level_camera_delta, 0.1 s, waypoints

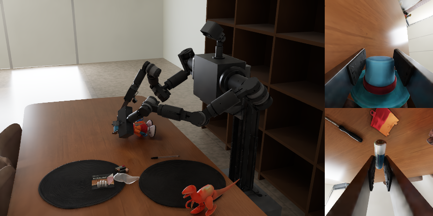R -239 716 1969, -48 88 1, -10 -4 -99, 13. L -270 770 1769, -60 56 57, -9 -75 65, 45. Camera 845, 0 34 94, 100 0 0

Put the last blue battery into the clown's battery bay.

R553497425501476507492 L501502501500500499493
